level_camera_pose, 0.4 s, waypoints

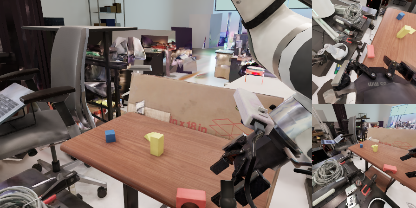R 114 309 365, -65 75 13, 20 0 98, 88. Camera 369, 0 34 94, 100 0 0
R529577341435575513520500598088

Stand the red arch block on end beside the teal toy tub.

R520587345430571512518500598088
